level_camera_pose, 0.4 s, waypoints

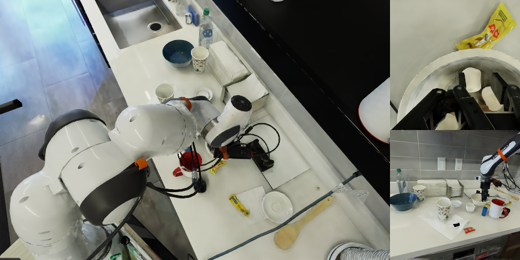R 109 899 349, -9 99 -9, -100 -9 0, 34. Camera 927, 0 89 45, 100 0 0
R527725337491599491400491500034

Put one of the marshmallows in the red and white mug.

R529727338493599493400493500034
